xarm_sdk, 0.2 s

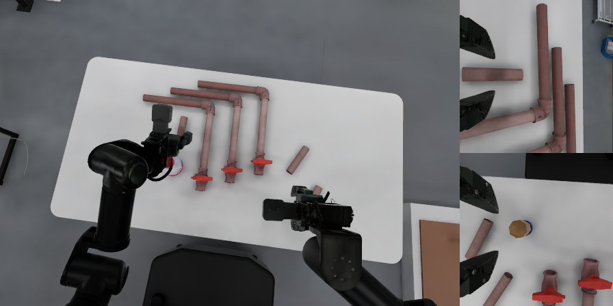R 398 -228 121, 6 7 -100, 99 8 7, 62. L 598 167 55, 53 -2 -85, -3 -100 1, 53. Camera 358 -42 964, 20 3 -98, 14 -99 0
right.set_servo_cartesian([397.8, -228.3, 121.1, 176.0, -3.6, 94.9])
right.set_gripper_position(548)
left.set_servo_cartesian([598.2, 166.5, 54.9, 179.4, -32.0, -1.5])
left.set_gripper_position(471)

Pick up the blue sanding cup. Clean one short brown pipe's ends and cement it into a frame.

right.set_servo_cartesian([393.4, -208.2, 120.4, 177.4, -2.0, 100.1])
right.set_gripper_position(546)
left.set_servo_cartesian([598.6, 166.1, 56.5, 179.4, -32.1, -1.3])
left.set_gripper_position(463)
